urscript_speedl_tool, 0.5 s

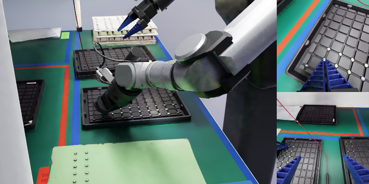R -61 386 1306, -78 58 -23, -27 2 96, 103. L -117 591 1043, -43 71 56, 80 0 61, 7. Camera 616, 0 44 90, 100 0 0

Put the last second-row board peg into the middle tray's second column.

speedl(in_tool([0.000, 0.000, 0.000, 0.00, 0.00, 0.00]), a=5) # right
rq_move(0) # right
speedl(in_tool([0.001, 0.000, -0.001, 0.00, 0.00, 0.00]), a=5) # left
rq_move(200) # left
